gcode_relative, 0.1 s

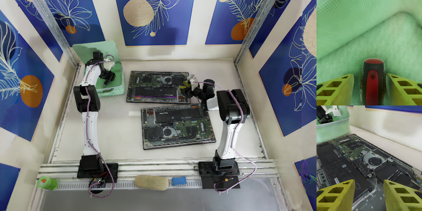R 475 -156 94, 67 70 -24, 72 -69 -1, 35. L 616 327 20, 43 -8 -90, -37 -92 -10, 41. Camera -164 -9 951, 50 0 -86, -2 -100 -1

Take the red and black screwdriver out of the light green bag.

T1 G91 G1 X0.0 Y0.0 Z0.0 A0.0 B0.0 C0.0 S34.5
T2 G91 G1 X0.3 Y-0.3 Z0.3 A0.0 B0.0 C0.0 S40.0
